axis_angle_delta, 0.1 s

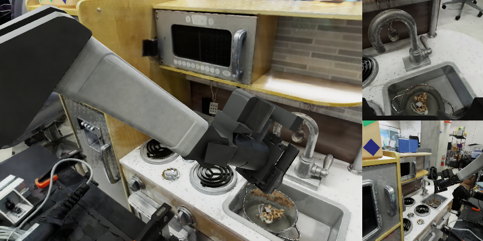R 588 -199 117, 76 -26 -59, -32 -95 0, 51. Camera 199 -322 515, 62 57 -54, 65 -76 -6

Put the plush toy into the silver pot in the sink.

position: -1.2 0.5 -0.8; rotation: 0.42 0.91 0.00 0.8; gripper: 5.1
